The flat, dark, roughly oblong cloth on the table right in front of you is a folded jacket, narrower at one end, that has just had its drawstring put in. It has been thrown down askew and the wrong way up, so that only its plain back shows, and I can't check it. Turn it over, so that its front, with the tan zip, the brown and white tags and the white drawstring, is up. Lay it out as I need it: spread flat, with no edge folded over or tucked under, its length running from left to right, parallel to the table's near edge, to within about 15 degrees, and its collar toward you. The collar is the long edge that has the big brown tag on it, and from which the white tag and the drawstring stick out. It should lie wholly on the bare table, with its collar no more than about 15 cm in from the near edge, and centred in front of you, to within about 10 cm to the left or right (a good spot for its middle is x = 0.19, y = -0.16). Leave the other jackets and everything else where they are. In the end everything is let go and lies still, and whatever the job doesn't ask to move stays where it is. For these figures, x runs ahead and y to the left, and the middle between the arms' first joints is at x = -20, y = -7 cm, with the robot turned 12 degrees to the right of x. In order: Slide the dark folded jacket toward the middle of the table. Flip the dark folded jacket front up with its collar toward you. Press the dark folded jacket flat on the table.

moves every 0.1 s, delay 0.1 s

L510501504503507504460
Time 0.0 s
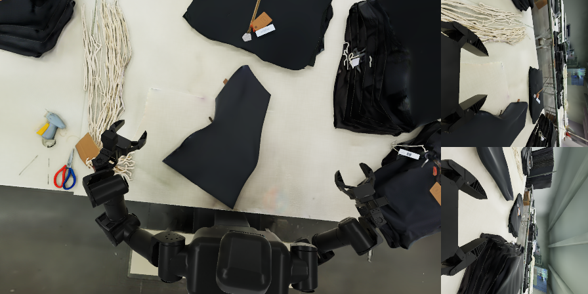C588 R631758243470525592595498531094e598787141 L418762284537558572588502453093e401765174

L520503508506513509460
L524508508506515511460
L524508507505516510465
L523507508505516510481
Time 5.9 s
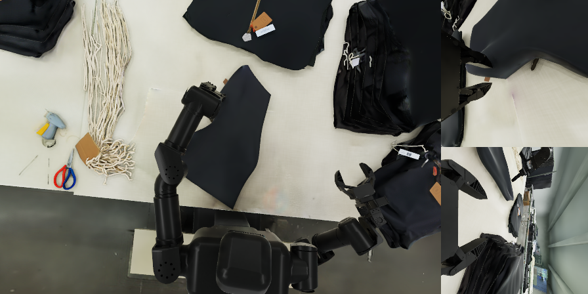C588 R631758243470525592595498531094e598787141 L500794322529592528418509557041e463717236

L500506500e508503500
L499506501
L499505501
L500505500
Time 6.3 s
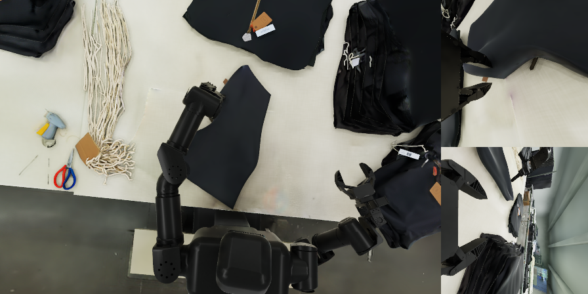C588 R631758243470525592595498531094e598787141 L500796322529592527418510556041e465718236

L500506500
L499506500
L499506501
L499506501
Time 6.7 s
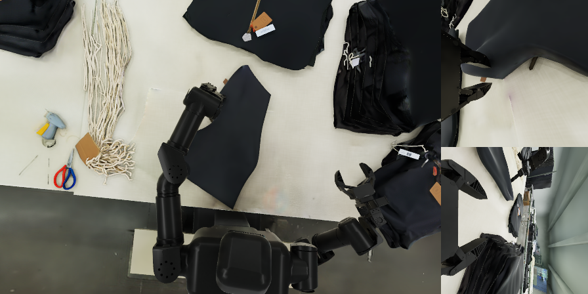C588 R631758243470525592595498531094e598787141 L500798322530592527418510557041e465719236

L499506500
L500507500
L500507500
L500500500
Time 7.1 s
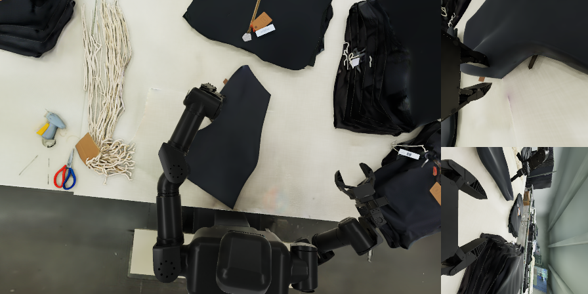C588 R631758243470525592595498531094e598787141 L500800322530592527418510556041e465720236

L500500500
hold
hold
L500501500500500500460
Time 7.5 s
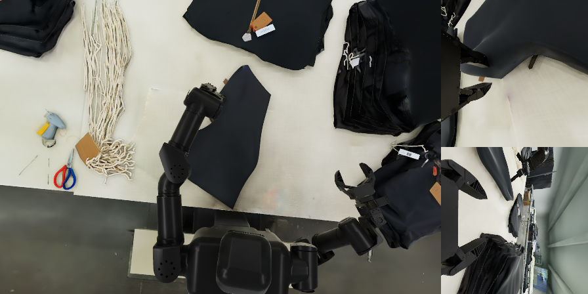C588 R631758243470525592595498531094e598787141 L501800322530592527418510556036e466720236

L500500500500500500460
L497501501500500501469
L501504497499500500485
L502504497499500500490e497502500
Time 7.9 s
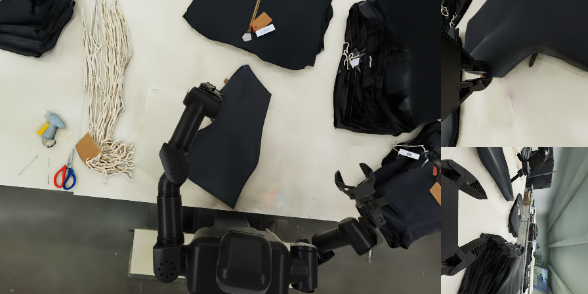C588 R631758243470525592595498531094e598787141 L500799323529591528418509556011e466720236

L502503497499500499490
L502503497499500499491
L502499497
L501495497
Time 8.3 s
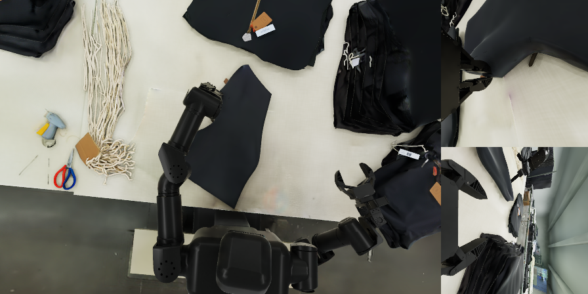C588 R631758243470525592595498531094e598787141 L500799323529591528418509556011e464720236

L495494496499498500491
L488494496500494500491
L480495495501491500491
L477497493500489499491
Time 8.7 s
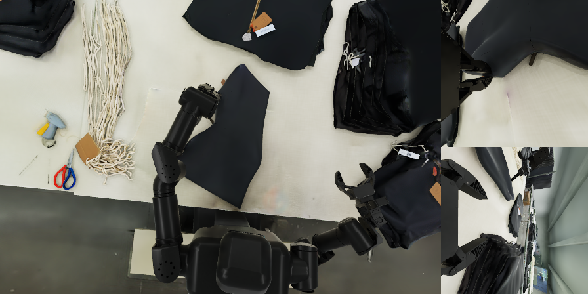C588 R631758243470525592595498531094e598787141 L495797321526592530413509549010e456721236

L473499488500487499491
L470500485500484499491
L468501482500484499491
L470501481500484499491e454520482
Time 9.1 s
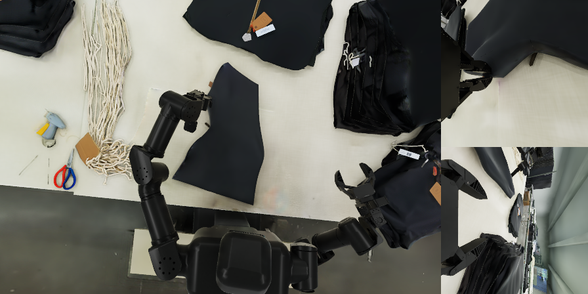C588 R631758243470525592595498531094e598787141 L483797315519592535405508529010e439727232

L483501488500491499491e472509488
L483502489500492500491
L483500487500490500491
L480501486500490500491
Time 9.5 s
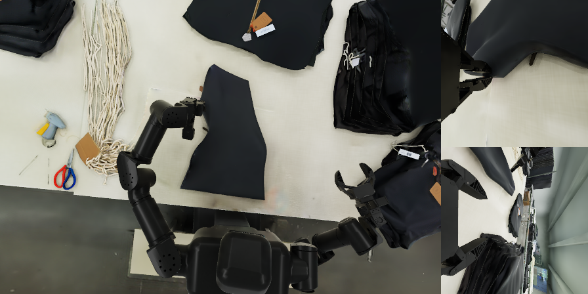C588 R631758243470525592595498531094e598787141 L475796310514592538401510514010e427732227

L490501491500494500491
L493501492500495500491
L492500492500495500491
L490500492500495500491
